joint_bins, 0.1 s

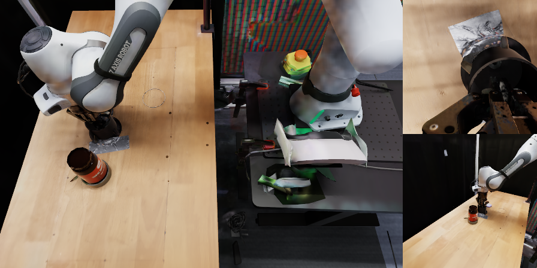R joints 0 41 11 -96 -11 138 -69, 669 115 47, 1 -1 -100, -100 10 -1, 9. Camera 322 485 745, 3 -45 -89, -100 -6 -1

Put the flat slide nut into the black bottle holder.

128 128 128 128 128 128 128 0
